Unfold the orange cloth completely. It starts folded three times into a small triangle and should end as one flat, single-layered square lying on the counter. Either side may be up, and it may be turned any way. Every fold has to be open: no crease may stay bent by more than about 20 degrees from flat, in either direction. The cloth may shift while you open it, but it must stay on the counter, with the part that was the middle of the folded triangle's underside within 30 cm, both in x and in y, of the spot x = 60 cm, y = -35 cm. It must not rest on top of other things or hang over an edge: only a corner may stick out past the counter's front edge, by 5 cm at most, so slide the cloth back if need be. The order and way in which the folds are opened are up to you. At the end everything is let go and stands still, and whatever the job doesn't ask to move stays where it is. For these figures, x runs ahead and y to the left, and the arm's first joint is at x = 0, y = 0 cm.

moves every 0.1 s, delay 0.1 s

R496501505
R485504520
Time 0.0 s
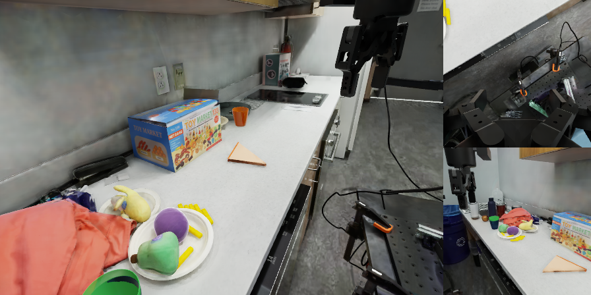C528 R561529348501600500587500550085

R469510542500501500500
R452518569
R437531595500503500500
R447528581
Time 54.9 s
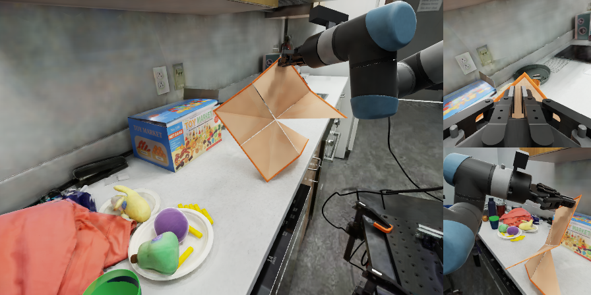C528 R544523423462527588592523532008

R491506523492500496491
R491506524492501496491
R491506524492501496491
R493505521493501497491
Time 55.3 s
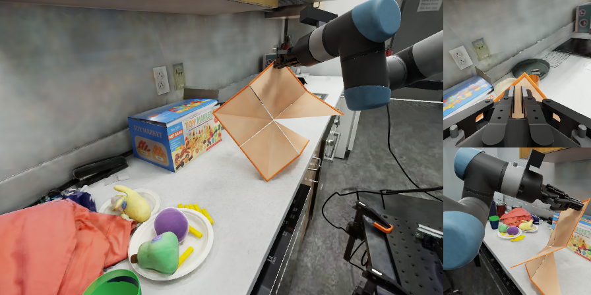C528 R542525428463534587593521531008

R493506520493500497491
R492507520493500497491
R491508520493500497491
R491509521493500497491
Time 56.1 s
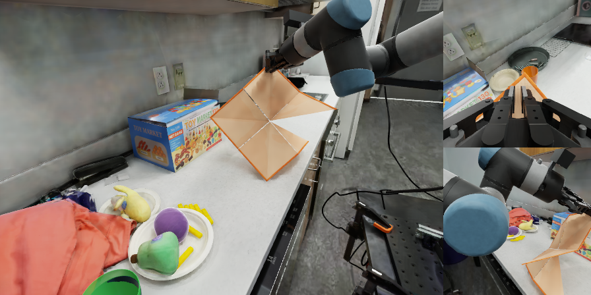C528 R537529438466548581594520528008

R492508518494500497491
R492510517493500497491
R491511518493500497491
R491513518493500497491
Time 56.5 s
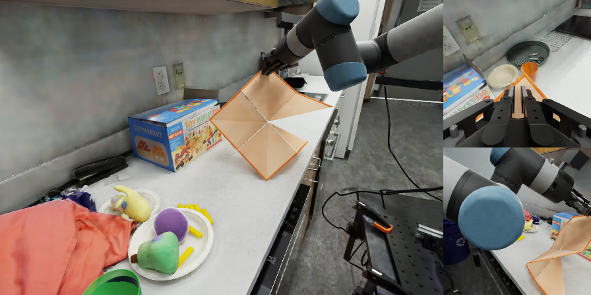C528 R535532441467553578594519527008

R491513519492500497491
R491514519492500497491
R491514519492500497491
R492511516493500498491
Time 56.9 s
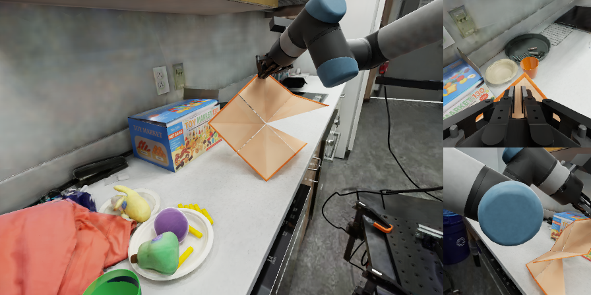C528 R533535445468559574595518526008

R492512515494500498491
R492513515494500498491
R492514515494500498491
R491516516493500497491
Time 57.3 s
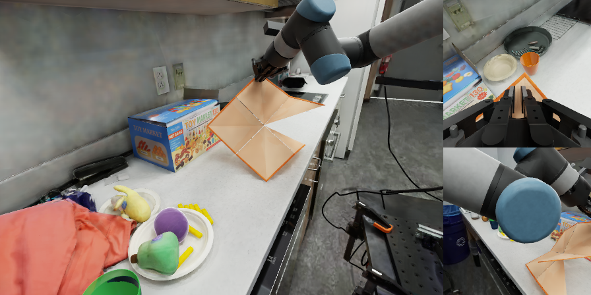C528 R531538448469563572595517526008

R491516516493500497491
R491517516493500497491
R491517516493500497491
R492514514494500498491
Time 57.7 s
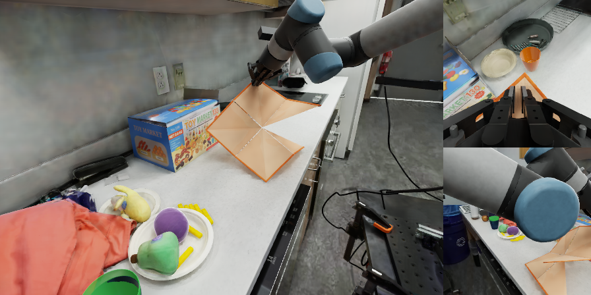C528 R529543452471568567596516525008

R492515514494500498491
R492516513494500498491
R492517514494500498491
R492518514493500497491
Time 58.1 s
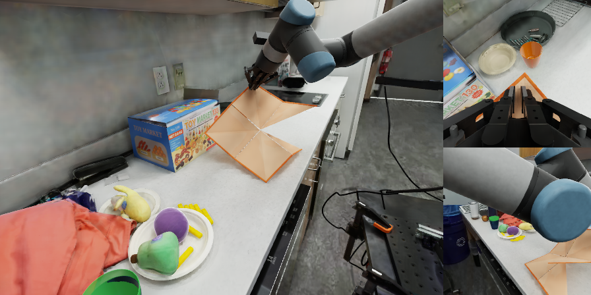C528 R527546454472572564596515524008

R492519514493500497491
R492519514493500497491
R492519514493500497492
R493516512494500498492
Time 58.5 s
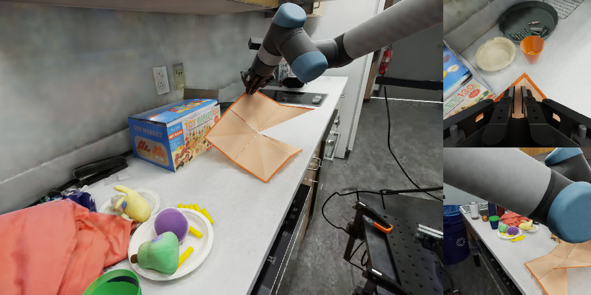C528 R525551457474576560596514524008

R494517511494500498492
R494518510493500497492
R495520510493500497492
R495521510492500497492
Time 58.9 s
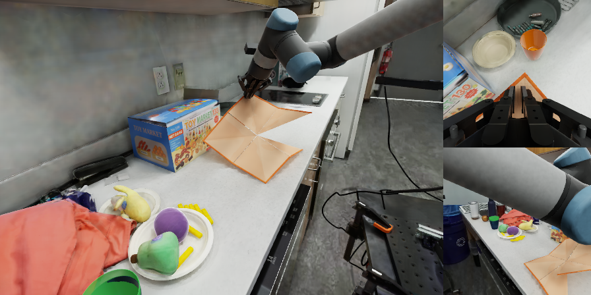C528 R523556460476580555596513523008

R494521510492500497492
R494522510492500497492
R494522510492500497492
R495518509493500497492
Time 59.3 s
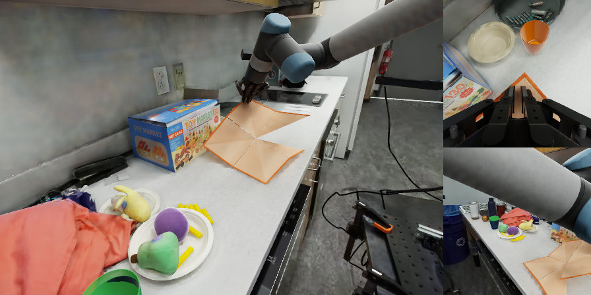C528 R521561461478584549597512523008

R496518508493500497492
R496519508493500497492
R496521507493500497492
R496522507492500497492
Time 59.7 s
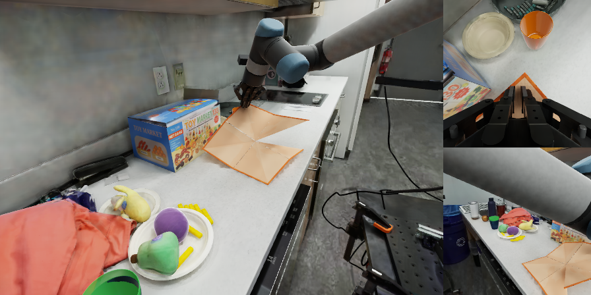C528 R520565463480587545597511522008

R495523507492499497492
R495523507492499497492
R495523507492499497492
R496519506494500497492
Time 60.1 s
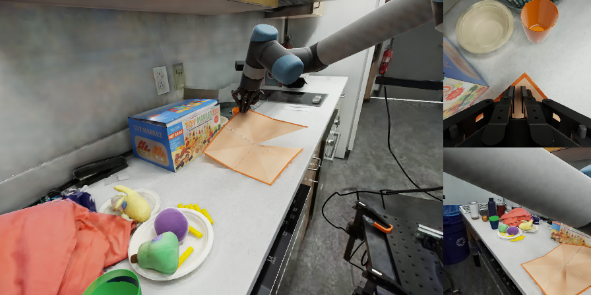C528 R519571464482590539597509522008

R497519506493500497492
R497520506493500497492
R496521505492499497492
R496523505492499496492
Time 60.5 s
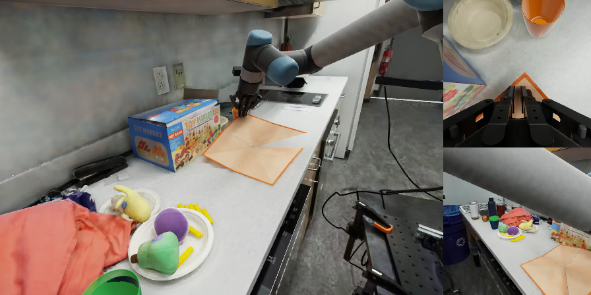C528 R518576465485593534597508522008

R496523505491499496492
R496524506491499496492
R496522505492499496492
R497522505492499496492
